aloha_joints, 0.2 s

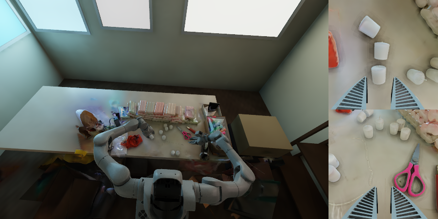R joints -25 -70 -37 -99 29 -28 54, 516 -232 71, 23 55 -80, 92 -38 0, 28. L joints -29 54 100 -98 -169 4 58, 551 164 66, 18 -19 -97, 63 -73 26, 53. Camera -114 29 1327, 63 1 -78, 6 -100 3
[-0.509, 0.949, 1.740, -1.711, -2.943, 0.064, 1.004, 0.44, -0.439, -1.227, -0.651, -1.723, 0.506, -0.488, 0.949, 0.24]

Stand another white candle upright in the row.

[-0.511, 0.937, 1.736, -1.676, -2.964, 0.085, 1.013, 0.45, -0.439, -1.227, -0.651, -1.723, 0.506, -0.488, 0.949, 0.25]
